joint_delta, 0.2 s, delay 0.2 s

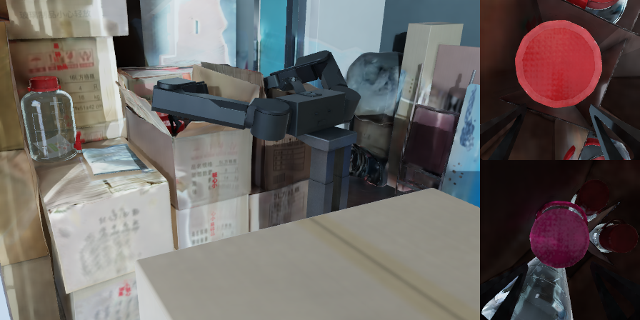R joints 71 142 -51 -69 -111 14 49, 588 -272 823, 30 22 -93, 57 -82 -1, 99. L joints 101 -37 -99 100 113 73 -53, 526 198 846, 37 6 -93, 17 -99 1, 100. Camera -959 1178 1343, 70 -62 -34, -66 -75 0

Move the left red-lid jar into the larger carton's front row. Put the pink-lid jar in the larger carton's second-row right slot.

R500504500500505496498501 L500500500500500500500501
